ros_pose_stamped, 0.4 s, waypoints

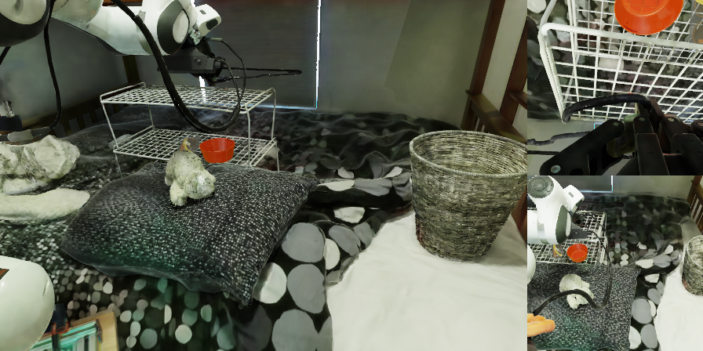R 488 612 400, 38 47 -80, -78 63 -1, 7. Camera 240 -366 617, 33 82 -47, 92 -40 -5
pose: {position: {x: 0.4882, y: 0.6125, z: 0.4000}, orientation: {x: -0.411, y: 0.854, z: 0.134, w: 0.290}}
gripper: {position: 0.0074}

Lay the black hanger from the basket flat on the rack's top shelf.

pose: {position: {x: 0.4237, y: 0.6783, z: 0.3917}, orientation: {x: -0.471, y: 0.825, z: 0.146, w: 0.276}}
gripper: {position: 0.0000}
